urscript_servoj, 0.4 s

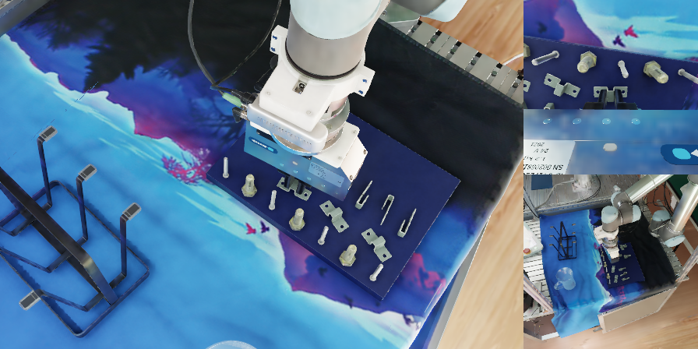R joints 13 -95 123 -118 -90 0, 370 198 35, 1 -1 -100, 24 -97 1, 11. Camera 704 390 725, -39 -30 -87, -68 73 5
servoj([0.2210, -1.6549, 2.1505, -2.0631, -1.5710, -0.0005])
rq_move(230)

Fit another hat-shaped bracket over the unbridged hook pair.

servoj([0.2182, -1.6737, 2.1222, -2.0081, -1.5670, -0.0021])
rq_move(248)
